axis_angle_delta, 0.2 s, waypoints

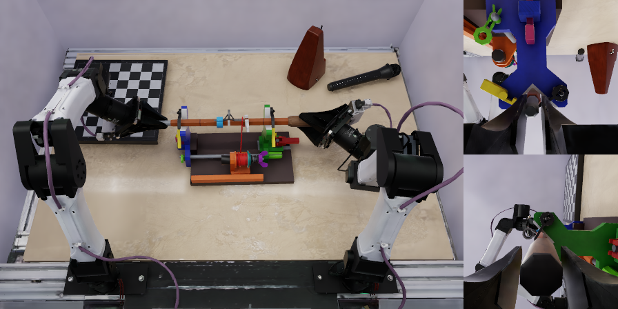R 377 -197 141, 69 72 4, 4 1 -100, 42. L 370 180 137, 0 -69 -72, 100 1 0, 14. Camera -165 -13 957, 48 1 -88, 0 -100 -1

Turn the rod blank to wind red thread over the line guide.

right position: 0.1 0.0 0.0; gripper: 1.9
left position: 0.0 0.0 0.0; rotation: -0.21 0.81 0.55 0.2; gripper: 0.0
